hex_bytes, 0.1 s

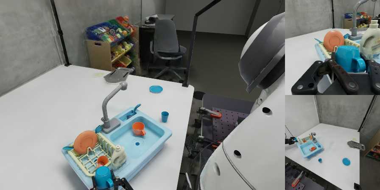R -124 504 281, -43 7 90, 90 10 42, 55. Camera 640, 0 57 82, 100 0 0

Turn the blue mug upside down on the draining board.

800800800800800800D53
